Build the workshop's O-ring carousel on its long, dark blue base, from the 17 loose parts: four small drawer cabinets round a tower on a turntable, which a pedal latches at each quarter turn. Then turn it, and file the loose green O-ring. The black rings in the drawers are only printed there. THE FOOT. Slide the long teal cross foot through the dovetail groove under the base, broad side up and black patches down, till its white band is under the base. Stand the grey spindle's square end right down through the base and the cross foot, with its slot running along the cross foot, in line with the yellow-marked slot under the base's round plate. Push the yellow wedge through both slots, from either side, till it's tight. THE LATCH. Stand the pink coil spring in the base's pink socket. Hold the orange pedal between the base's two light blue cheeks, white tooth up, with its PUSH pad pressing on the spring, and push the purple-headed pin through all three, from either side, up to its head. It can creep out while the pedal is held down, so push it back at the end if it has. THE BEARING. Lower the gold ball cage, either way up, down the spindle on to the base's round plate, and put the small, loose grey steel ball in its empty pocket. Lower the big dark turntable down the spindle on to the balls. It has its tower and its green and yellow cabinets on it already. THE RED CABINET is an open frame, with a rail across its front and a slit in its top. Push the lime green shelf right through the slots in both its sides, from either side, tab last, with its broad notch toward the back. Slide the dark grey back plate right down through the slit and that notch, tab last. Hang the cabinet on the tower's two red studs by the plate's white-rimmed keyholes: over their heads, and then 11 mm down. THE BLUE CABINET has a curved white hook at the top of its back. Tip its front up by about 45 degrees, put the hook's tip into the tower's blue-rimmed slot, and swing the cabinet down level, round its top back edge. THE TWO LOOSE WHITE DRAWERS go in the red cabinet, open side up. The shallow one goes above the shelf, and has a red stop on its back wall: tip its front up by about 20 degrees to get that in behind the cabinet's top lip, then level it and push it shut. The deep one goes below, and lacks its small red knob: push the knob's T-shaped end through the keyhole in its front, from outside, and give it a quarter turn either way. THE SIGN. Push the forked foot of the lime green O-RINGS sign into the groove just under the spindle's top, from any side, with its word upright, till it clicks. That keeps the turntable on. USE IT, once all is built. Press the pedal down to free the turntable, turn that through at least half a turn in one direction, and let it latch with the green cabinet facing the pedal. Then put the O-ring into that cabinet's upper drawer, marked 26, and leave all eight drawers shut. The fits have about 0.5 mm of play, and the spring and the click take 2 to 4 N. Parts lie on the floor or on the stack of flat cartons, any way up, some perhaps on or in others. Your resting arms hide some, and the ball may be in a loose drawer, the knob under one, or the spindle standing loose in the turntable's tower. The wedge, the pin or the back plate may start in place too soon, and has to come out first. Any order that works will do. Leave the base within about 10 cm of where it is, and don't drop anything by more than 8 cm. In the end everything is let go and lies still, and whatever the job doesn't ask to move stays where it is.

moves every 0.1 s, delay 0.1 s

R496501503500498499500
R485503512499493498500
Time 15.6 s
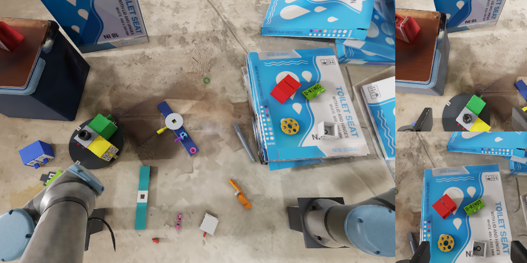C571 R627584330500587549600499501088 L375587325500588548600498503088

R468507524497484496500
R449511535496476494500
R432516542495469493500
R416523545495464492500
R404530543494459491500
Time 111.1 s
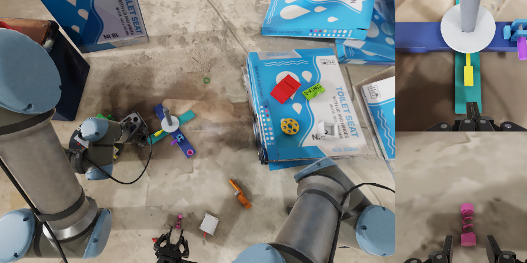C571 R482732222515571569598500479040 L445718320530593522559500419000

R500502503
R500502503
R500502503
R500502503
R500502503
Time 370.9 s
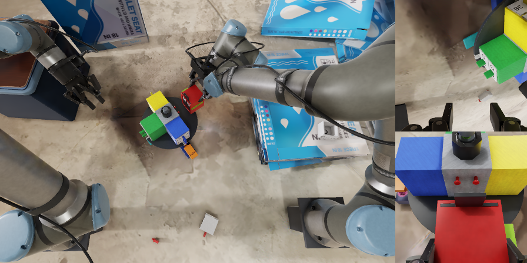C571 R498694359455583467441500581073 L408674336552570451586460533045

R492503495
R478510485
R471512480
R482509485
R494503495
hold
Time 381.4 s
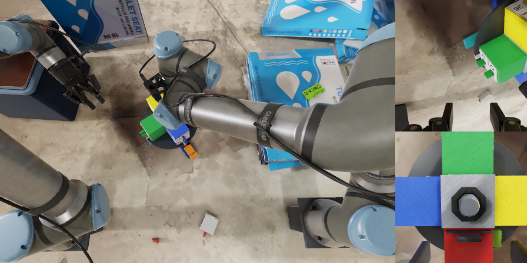C571 R478684345495600495441500581087 L408674336552570451586461533045

R500499500500500500460
R500498500500500500460
R500498500500500500460
R501499501500500500460
R501500500500500500464
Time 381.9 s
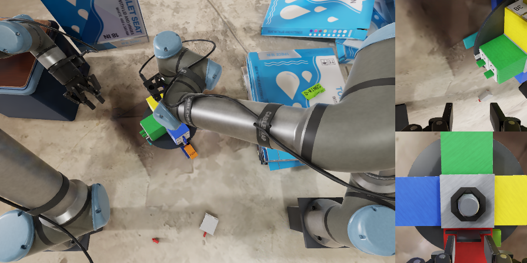C571 R478684345495600496441500581028 L408674336552570451586461533045

R500501500500500500480
R500502500500500500493
R500502500
R500503500
R500504500
R500505500
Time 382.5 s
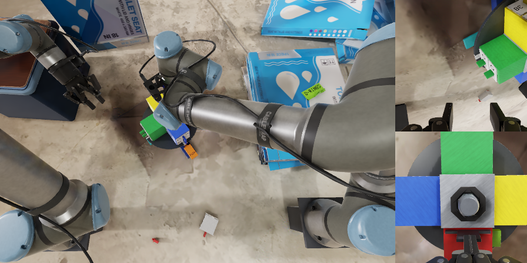C571 R478684345495600496441500581001 L408674336552570451586461533045

R501505500
R501505500
R501505500
R501505500
R501505500
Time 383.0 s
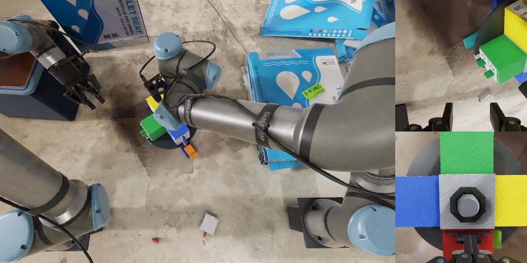C571 R478686345495600496441500581001 L408674336552570451586461533045

R501505500
R500506500
R501506500
R501505499
R501505499
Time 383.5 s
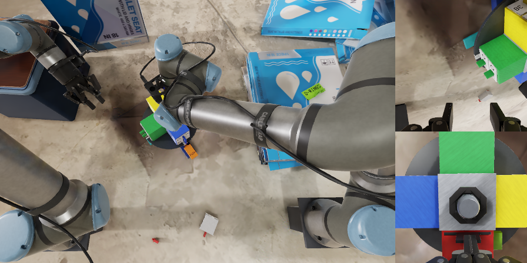C571 R478687345495600496441500581001 L408674336552570451586461533045

R500504500
R500503500
R500502500
R501502499
R501502499
R501502500
R500500500
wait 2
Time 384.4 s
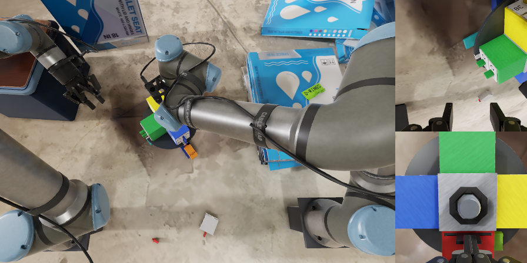C571 R478688345495600496441500581001 L408674336552570451586461533045

hold
hold
R507480504500500500540
R515460508500499500540
R529448508497495499540
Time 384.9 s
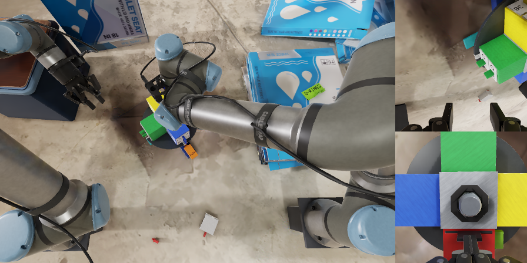C571 R480684345495600495441501580007 L408674336552570451586461533045

R538452504493491497540
R546459499489487495540
R548462497489485495540
R550464496488484495533
R550464496488484495521
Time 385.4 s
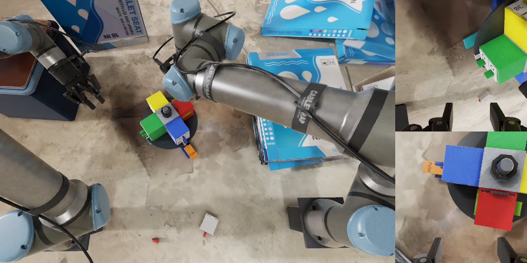C571 R501664346505598480427517566076 L408674336552570451586461533045

R531476498492490497508
R513489499497496499500
R500498500
hold
hold
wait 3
